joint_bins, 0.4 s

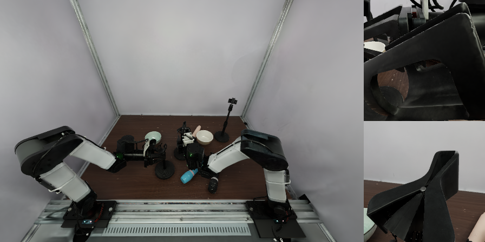R joints 68 116 54 61 55 1, 306 -12 172, 98 22 -1, 22 -98 1, 58. L joints -37 90 20 56 47 10, 201 96 136, 9 -98 -16, -100 -9 0, 24. Camera -187 11 670, 79 -2 -62, -1 -100 2

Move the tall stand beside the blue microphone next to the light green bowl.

127 129 129 126 127 129 0 128 128 128 128 128 128 0
